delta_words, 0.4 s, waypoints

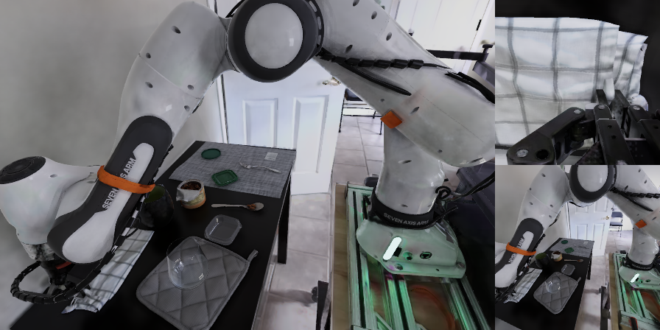R -410 534 334, -14 99 3, -17 1 -98, 9. Camera 555, -3 54 84, 100 5 0

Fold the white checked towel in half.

R left 20 up 86 near 18 tipnear 1 cw 2 close 9
